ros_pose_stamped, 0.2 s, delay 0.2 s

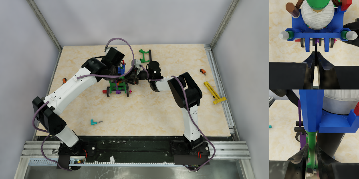R 372 55 136, 1 100 1, 100 -1 0, 12. L 334 99 227, 64 1 -77, -1 -100 -2, 5. Camera -158 -46 946, 49 4 -87, 1 -100 -4
right_pose: {position: {x: 0.3725, y: 0.0552, z: 0.1360}, orientation: {x: -0.498, y: -0.497, z: -0.504, w: 0.500}}
right_gripper: {position: 0.0118}
left_pose: {position: {x: 0.3338, y: 0.0986, z: 0.2272}, orientation: {x: -0.940, y: 0.006, z: -0.341, w: 0.009}}
left_gripper: {position: 0.0051}

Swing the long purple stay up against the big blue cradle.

right_pose: {position: {x: 0.3726, y: 0.0552, z: 0.1360}, orientation: {x: -0.498, y: -0.498, z: -0.504, w: 0.501}}
right_gripper: {position: 0.0000}
left_pose: {position: {x: 0.3323, y: 0.0989, z: 0.2227}, orientation: {x: -0.942, y: 0.007, z: -0.334, w: 0.013}}
left_gripper: {position: 0.0000}
